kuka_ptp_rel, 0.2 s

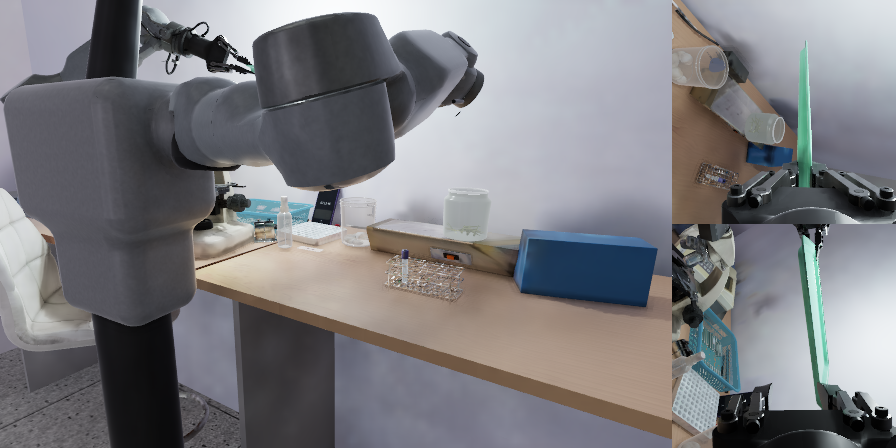R joints 24 -32 -41 122 51 33 -43, 366 -262 381, 62 78 -12, 41 -18 89, 46. L joints 128 25 -139 -109 148 10 -58, 424 49 476, 39 -83 -39, 21 -33 92, 12. Camera -453 -680 336, 85 48 -22, 49 -87 0

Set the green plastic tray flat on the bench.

R: PTP_REL {A1 1.12, A2 0.99, A3 -0.30, A4 0.37, A5 -1.52, A6 0.35, A7 0.62}
R: GRIP(45.6)
L: PTP_REL {A1 0.40, A2 0.72, A3 0.06, A4 0.29, A5 1.00, A6 2.46, A7 0.30}
L: GRIP(0.0)
